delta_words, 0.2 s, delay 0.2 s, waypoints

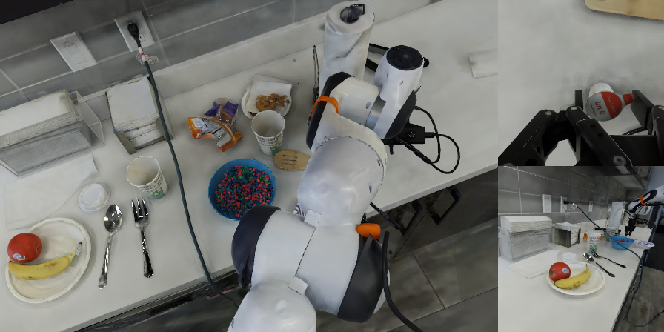R 231 925 590, 1 99 13, -100 1 5, 53. Camera 954, -11 87 49, 99 12 0

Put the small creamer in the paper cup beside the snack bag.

R right 3 down 2 away 5 tipaway 0 close 4
